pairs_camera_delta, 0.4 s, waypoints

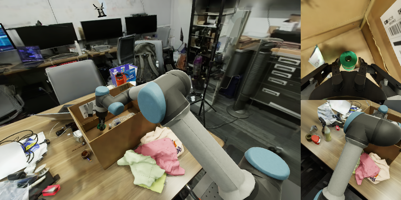R -338 178 926, -22 80 56, -29 -60 75, 51. Camera 765, -5 -81 -59

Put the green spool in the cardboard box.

position x=+16 y=+40 z=+32 rotation rx=-1.8 ry=-3.8 rz=-3.2 grip=-40
